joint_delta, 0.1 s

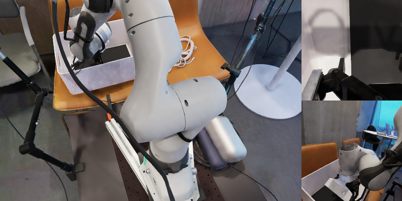R joints 7 50 8 -103 -32 147 126, 591 140 25, -1 -17 -99, 100 4 -2, 87. Camera -288 136 940, 56 -15 -81, -27 -96 0

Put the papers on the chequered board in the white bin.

R451450559539607326453500
